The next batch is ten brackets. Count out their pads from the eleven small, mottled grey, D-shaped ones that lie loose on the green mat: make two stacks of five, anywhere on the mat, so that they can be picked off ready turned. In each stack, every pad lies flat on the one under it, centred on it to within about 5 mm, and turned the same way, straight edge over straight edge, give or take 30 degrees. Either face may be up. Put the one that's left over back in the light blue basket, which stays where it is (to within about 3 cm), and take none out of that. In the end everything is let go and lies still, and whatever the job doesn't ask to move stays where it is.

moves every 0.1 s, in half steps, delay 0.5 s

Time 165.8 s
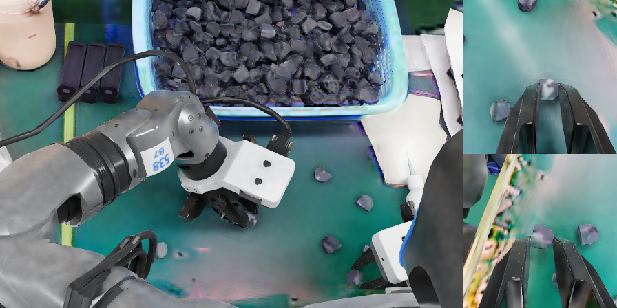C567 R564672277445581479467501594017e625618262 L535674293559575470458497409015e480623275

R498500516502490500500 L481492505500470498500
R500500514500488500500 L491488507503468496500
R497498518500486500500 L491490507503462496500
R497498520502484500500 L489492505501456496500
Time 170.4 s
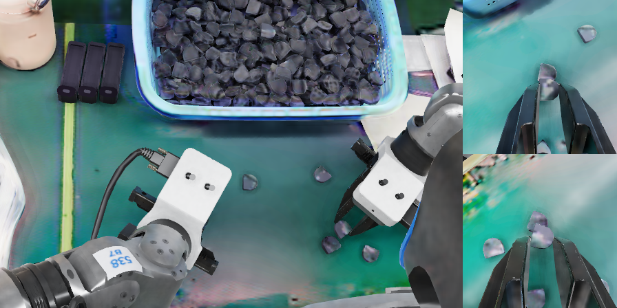C567 R561672289461581455425500566017e613621281 L520672296533574558588499452015e469619253

R496506487 L505502511502504500500
R497504490498502498500 L505502511500506500500
R497504490 L505502511
R497504492 L503500508
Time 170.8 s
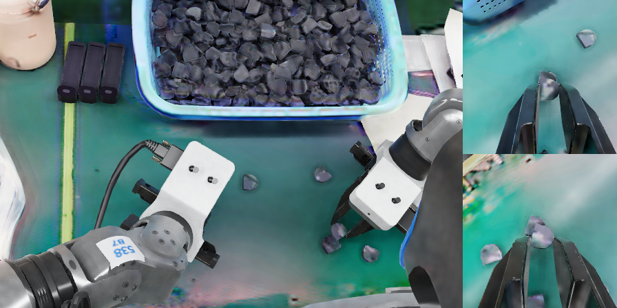C567 R561672289461581457426500568017e613620281 L521673298535574557586499449015e470620254

R501508492 L503504507
R501512492 L501506504
R501514492 L501508506
R501514494 L501508504
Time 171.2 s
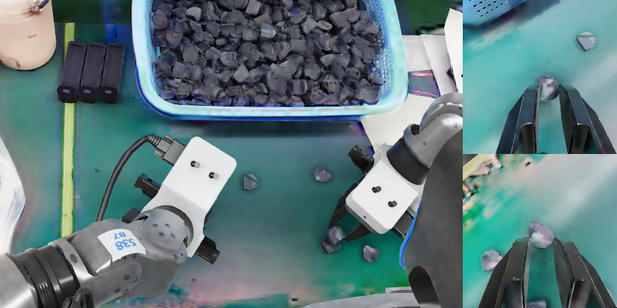C567 R560672288460581457427500569017e613620281 L522673300536574556585499447015e470621255

R503510496 L502506502
R503508494 L501502504
R503506494
R503506494
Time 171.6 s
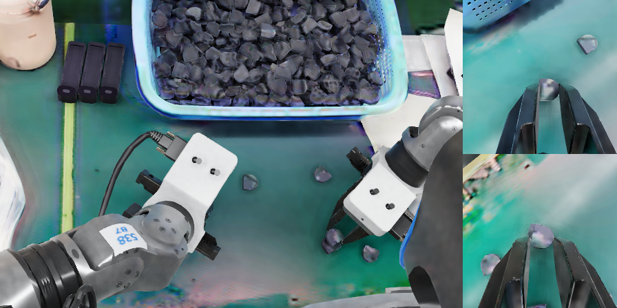C567 R559673287460581457428501569017e613620281 L522674300537575556585498447015e471621255

R503506494
R503504496
R500502498
hold
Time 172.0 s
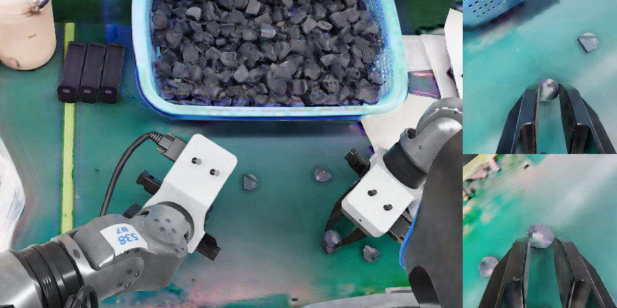C567 R559673287459581457428501569017e613620281 L522674300537575555585498447015e471622255

hold
R500502500500502500517 L500500500500500500518
R500502500500502500517 L500500500500500500518
R500500500500502500512 L500500500500500500513
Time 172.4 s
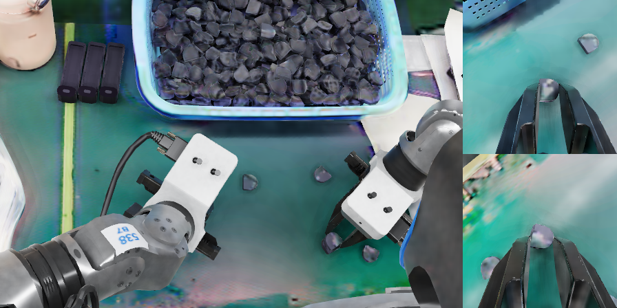C567 R559674287460581456428501569017e613620281 L522674300537575556585498447015e471622256

hold
hold
hold
hold
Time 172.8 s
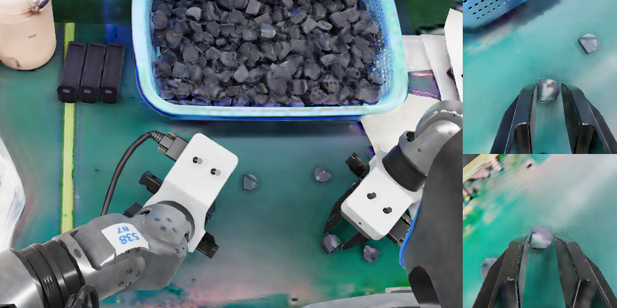C567 R559674286460581456428502569031e613620281 L522674300537575556584499446030e471622256

R500488500 L500488500
R502476500 L500476500
R500474502 L500474498
R498480502500488502500 L512484502498506500500
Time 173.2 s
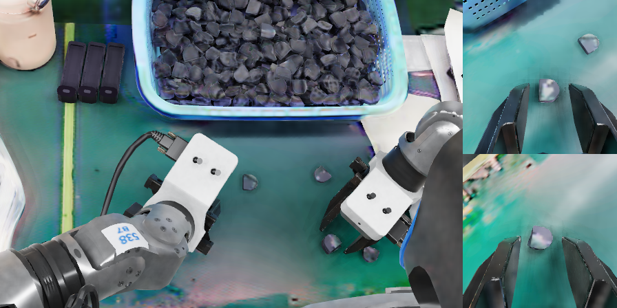C567 R559674286460581457428502569033e613620281 L522674300537575556584499446033e471622256

R500490498500476500500 L523496505498512502500
R502496500502474500500 L525502508498512502500
R507500497502468498500 L522510501493514503500
R508502497502464498500 L520510501493516503500
R506500499502472498500 L516506500494512501500
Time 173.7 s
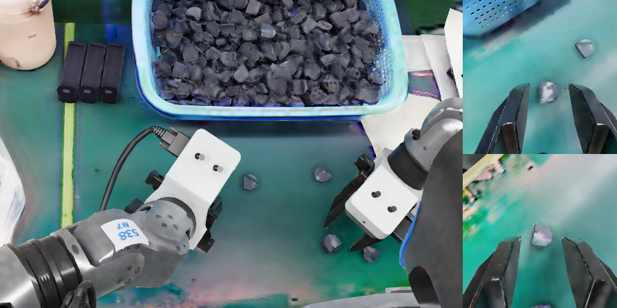C567 R560671287461581457427502568033e613619282 L523671301537574556583499445033e471621257

R512502498502472498500 L510506499494514501500
R514502498502466498500e485484520 L510504499494516501500
R517502496504458499500e480480525 L514504502495520503500
R519502493502456498500 L514504502497522504500
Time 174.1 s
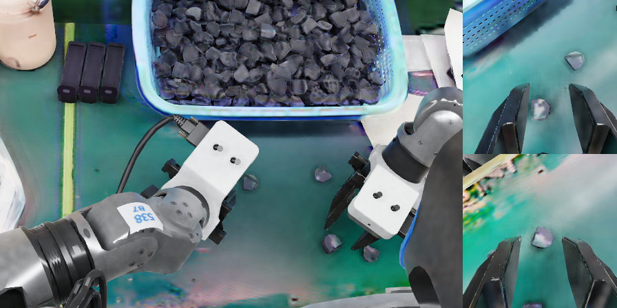C567 R560670286469582451416501554033e611619284 L528671303541575552578500437033e472623260

R518502486498458500500 L514504504497522504500
R517500492500456498500 L512504504497520504500
R519500497504458499500 L512504504497520504500
R518502499504460499500e479480521 L510504503497518504500
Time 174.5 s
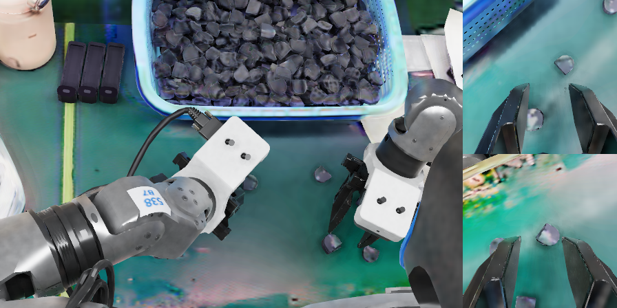C567 R563671287481584449407501537033e609618286 L530672303546576545571499430033e473623263

R514502500502470498500e483474520 L508504503497514504500
R512502498500472498500 L507502505498512502500
R512502490498476500500 L507502505498512502500
R511500495500474502500 L507500505500514502500
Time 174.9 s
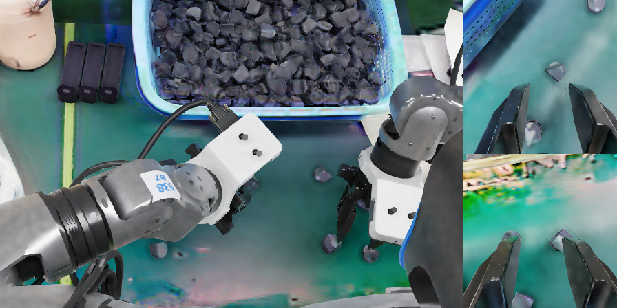C567 R566671285494584446401501512033e605616290 L533672303550578538561499421033e475623267

R508500501502482500500e486480512 L504500503500508502500
R508500501502482500500e484476516 L503500505500508502500
R510504499502480498500 L505500505500508502500
R513506494500476500500 L507498507500512502500
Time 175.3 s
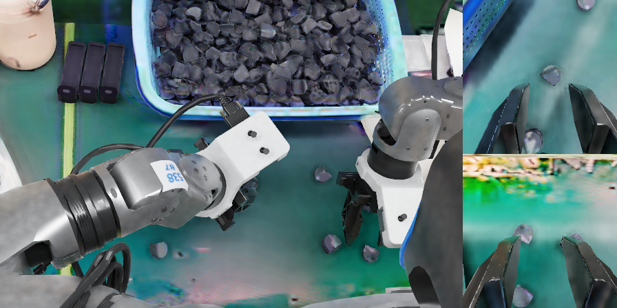C567 R568671284503585447400501495033e602613292 L534673304552579532554498416033e476623269

R510504499502478500500 L505500505500510502500
R510504503502482500500 L505500507500508500500
R508506503502484498500e482486510 L505500505500508500500
R508506503502484498500e482486512 L507498507502508500500
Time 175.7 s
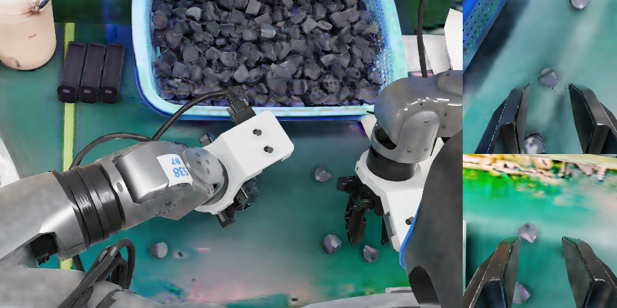C567 R570671284510585449402501483033e601611294 L535673304553580528549498413033e477623271

R510508501502482498500 L507498507502508500500
R510510497500484500500 L507498507502506500500
R506506501502488500500 L505498507
R504504503502494498500 L503496507
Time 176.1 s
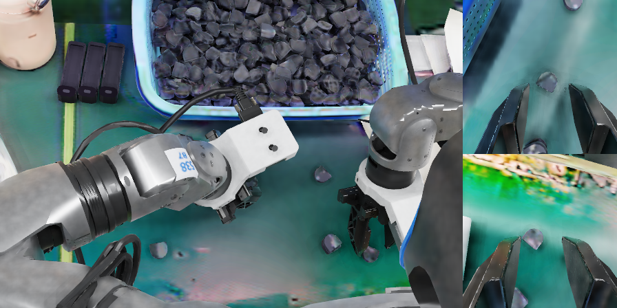C567 R571672284515586451404500472033e599611294 L536674304554581524544497410033e478623272

L501496506
L501496506
L501496506
L501496506
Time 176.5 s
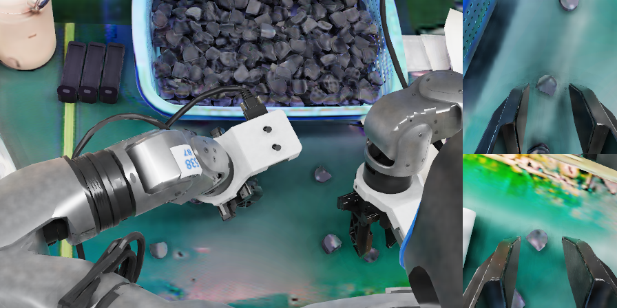C567 R572673284519586453407500463033e597610295 L537674304554581522540498408033e479623273

L501496504
L502496502
hold
hold
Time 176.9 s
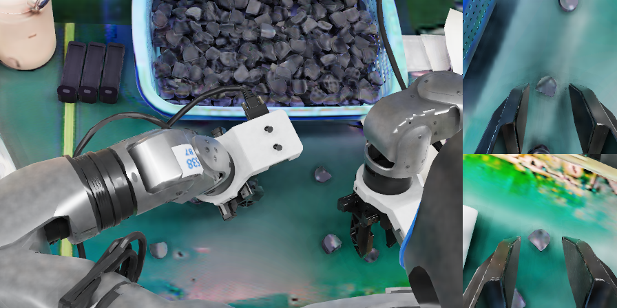C567 R572673284520586454408500462033e597610295 L537674304554581522540498408033e479623274

hold
hold
hold
R500504500500500500494 L500504500
R500506498500500500494 L500508498
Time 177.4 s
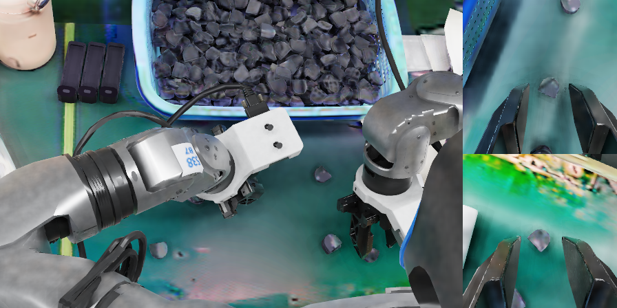C567 R573673284520586454408501462033e597610296 L537673305555581522540499408033e479623274

R502510498 L498510498
R502510498 L498514498
R502510498 L496516497
R500510498 L496516497
R501510496 L496516497
R499510496 L498514498
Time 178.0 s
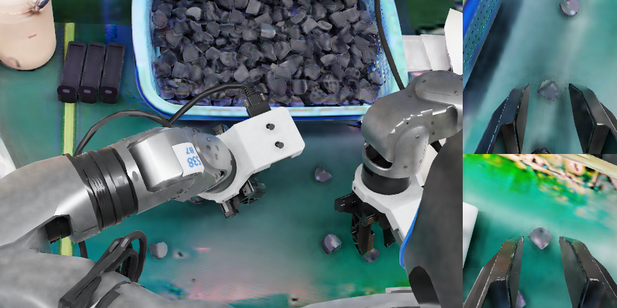C567 R573674284520587454408501461028e597611296 L538673305555580523540499408033e479623274

R500510498 L498514498
R498510498 L499516496
R498510498 L499516496
R498508498 L499514496
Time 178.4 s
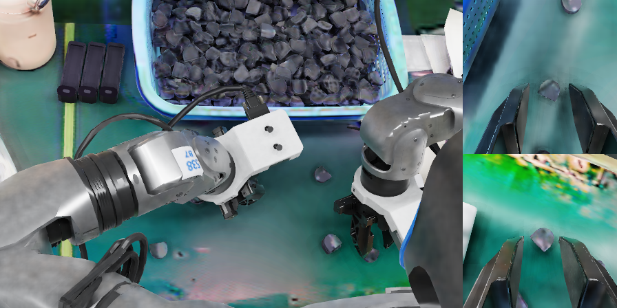C567 R573675284521587454408502462028e596612295 L538675305555580523540499408033e479624274

R498504498 L496510497
L496508497
L497506495
L497506495
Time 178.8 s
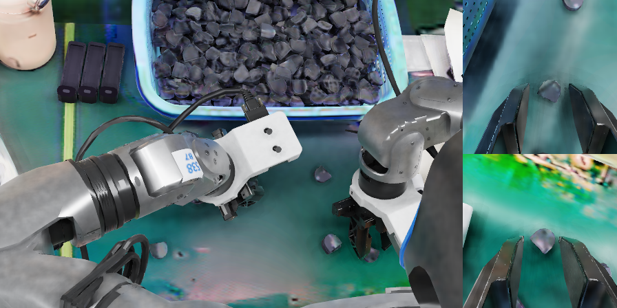C567 R573677284521587455408502462028e596613295 L538677305555580523540499408033e479624273

L497506495
L498504498
hold
hold
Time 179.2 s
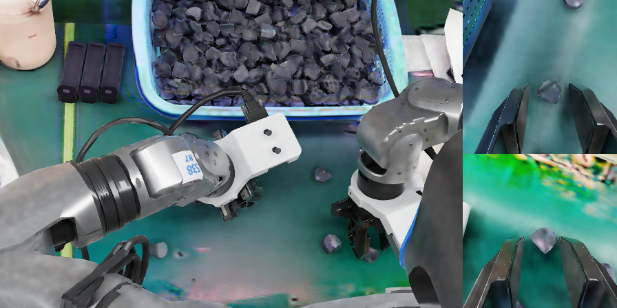C567 R573678284521587455408502462028e596613295 L538677305555580523540499408033e480625273

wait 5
R502500500498500500484 L498502498500502502478
R502500500500500500484 L498502500500502502478
R500500500500500500490 L501502496498502500486
R500500500500500500494 L501502496498500500493
R500500500500500500494 L501502496498500500493
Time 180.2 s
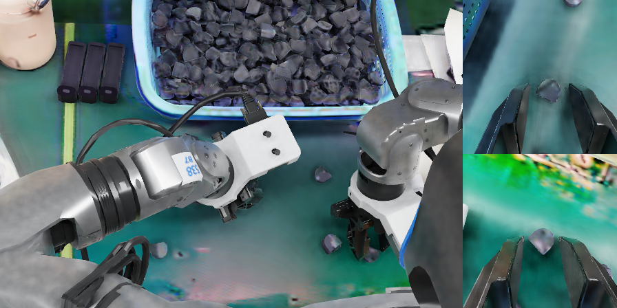C567 R573678284520587454408501462028e596614295 L538677305555580523540499408033e480625273

R500500500500500500494 L500502498498500500493
R500488500500500500504 L500496498
R500476500500500500490 L500490498
R498466498 L500484498
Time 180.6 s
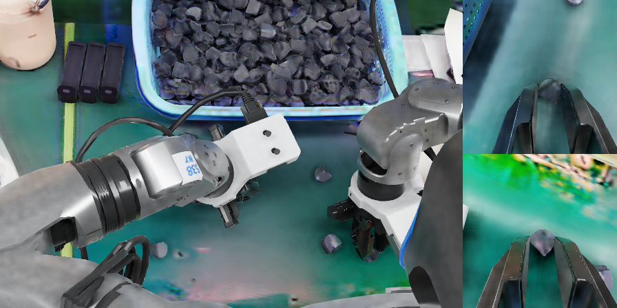C567 R573678284520586454408501461019e596613295 L538677305555581523539499408018e480625273

R500464498498500500504 L500480500
R501464496 L503474507
R496474497498516500500 L497470510505502497490
R495486495498530500500 L489470507505506497490
R494496497500542500500 L483474506505508497490
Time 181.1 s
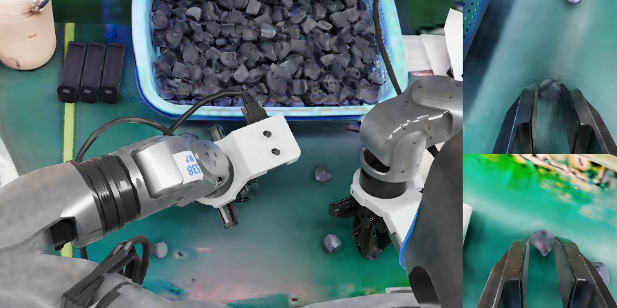C567 R573675284520587454408501462019e597612295 L537677304554582521539498408018e479624274

R492498497500544502490 L487478506507510495490
R490498497500546502490 L485482508508510497490
R486498498498546502504 L483486506507510497490
R486498498498546502500 L481488503507510497490
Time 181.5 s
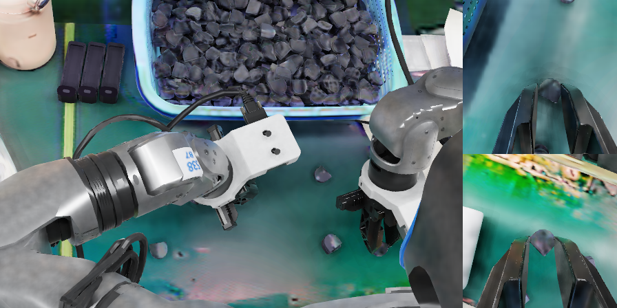C567 R573670284517587453405502469019e599608295 L535675303553583519538497408018e478622273

R486498498500546502500 L481488505507510497490
R488496500500546502490 L479488505506508499490
R488496500499544504490 L481488505504510499490
R488496500499544504504 L481490503505510497490
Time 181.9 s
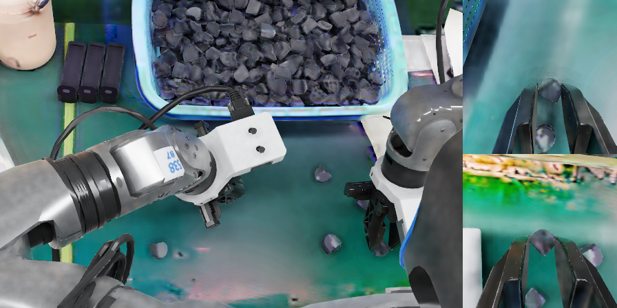C567 R572671284504587450400502495019e604607293 L532673302555582516533496406018e476619271

R488498500500546502500 L481492505505510497490
R488498500500546502500 L485492506506508499490
R488498498500546502490 L489492507506508499490
R490496501500546502490 L489492505504510499490
